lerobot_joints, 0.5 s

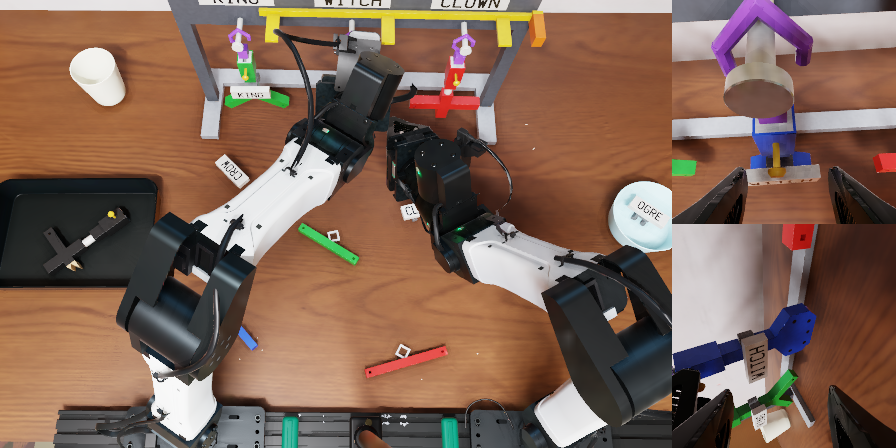R joints 30 100 45 32 7 99, 429 -39 126, 85 33 -40, -41 -5 -91, 47. L joints -33 111 82 -10 -23 -17, 492 20 172, 82 -4 -57, -6 -100 -2, 44. Camera 10 43 892, 34 1 -94, 1 -100 0
{"right_j1.pos": 30.1, "right_j2.pos": 100.4, "right_j3.pos": 44.5, "right_j4.pos": 32.1, "right_j5.pos": 7.1, "right_j6.pos": 98.8, "right_grip.pos": 52, "left_j1.pos": -32.8, "left_j2.pos": 111.3, "left_j3.pos": 81.5, "left_j4.pos": -9.7, "left_j5.pos": -23.1, "left_j6.pos": -17.2, "left_grip.pos": 48}

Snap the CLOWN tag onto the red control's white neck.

{"right_j1.pos": 24.8, "right_j2.pos": 92.1, "right_j3.pos": 49.9, "right_j4.pos": -4.9, "right_j5.pos": -9.0, "right_j6.pos": 100.9, "right_grip.pos": 58, "left_j1.pos": -33.2, "left_j2.pos": 108.4, "left_j3.pos": 80.8, "left_j4.pos": -9.9, "left_j5.pos": -25.4, "left_j6.pos": -18.8, "left_grip.pos": 49}
